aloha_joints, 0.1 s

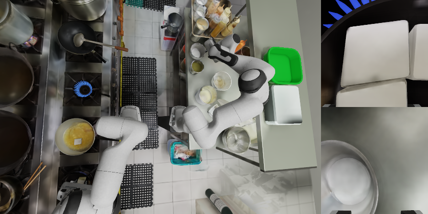R joints -61 -54 -140 -99 -34 145 87, 619 -473 137, 17 14 -98, -75 -62 -21, 40. L joints -11 63 -27 -99 30 143 9, -444 590 -3, 23 2 -97, 28 96 9, 49. Camera 54 105 1045, 9 -15 -98, -1 -99 15
[-0.188, 1.093, -0.477, -1.729, 0.516, 2.497, 0.152, 0.62, -1.069, -0.948, -2.450, -1.729, -0.601, 2.524, 1.524, 0.52]

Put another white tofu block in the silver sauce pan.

[-0.173, 1.036, -0.491, -1.764, 0.511, 2.484, 0.147, 0.64, -1.069, -0.948, -2.450, -1.729, -0.601, 2.524, 1.524, 0.51]
